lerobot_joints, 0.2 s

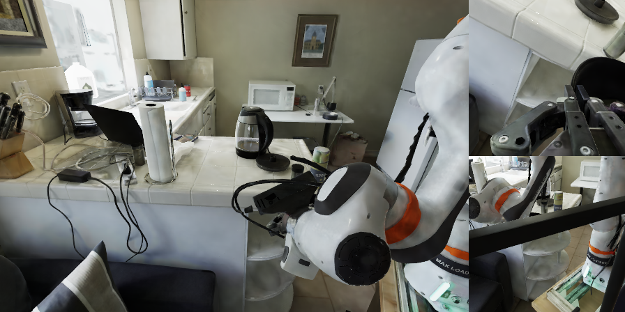R joints 13 4 37 -137 -60 102 -61, 418 183 638, 47 -72 -51, -66 -67 33, 8. Camera 294 680 1045, 45 -79 -42, -87 -50 1
{"j1.pos": 13.5, "j2.pos": 4.3, "j3.pos": 37.0, "j4.pos": -136.9, "j5.pos": -59.9, "j6.pos": 102.5, "j7.pos": -61.0, "grip.pos": 9}

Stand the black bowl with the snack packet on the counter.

{"j1.pos": 13.1, "j2.pos": -12.5, "j3.pos": 35.8, "j4.pos": -138.2, "j5.pos": -50.4, "j6.pos": 102.7, "j7.pos": -75.1, "grip.pos": 0}
